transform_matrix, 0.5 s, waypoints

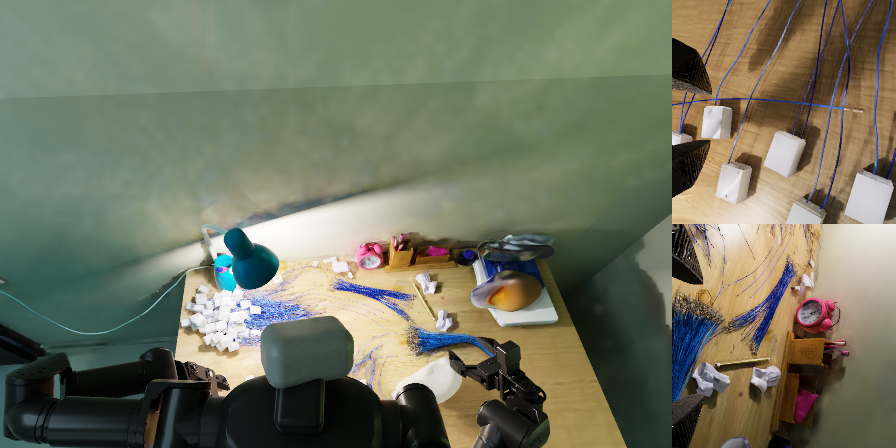R 271 -437 221, 74 34 -58, 40 -92 -2, 92. L 144 257 43, -1 -32 -95, 94 31 -11, 40. Camera -106 -42 1388, 56 -1 -83, 1 -100 3
right matrix: 0.539 0.402 0.740 0.271 0.216 -0.915 0.341 -0.437 0.814 -0.024 -0.580 0.221; gripper: 0.092
left matrix: -0.330 0.944 -0.008 0.144 0.896 0.310 -0.316 0.257 -0.296 -0.111 -0.949 0.043; gripper: 0.040

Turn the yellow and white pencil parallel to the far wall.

left matrix: -0.332 0.943 0.001 0.147 0.894 0.315 -0.317 0.258 -0.300 -0.104 -0.948 0.075; gripper: 0.041
